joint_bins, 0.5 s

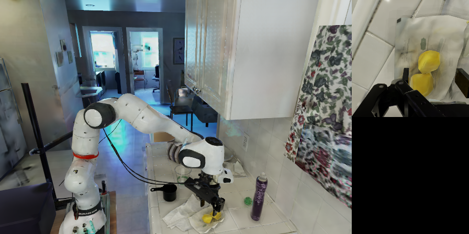R joints -8 13 -21 -113 7 125 -57, 525 -285 72, 0 0 -100, -40 92 0, 67. Camera 173 -894 769, 29 89 -35, 95 -31 0

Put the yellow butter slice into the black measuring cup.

127 139 130 122 134 144 121 63
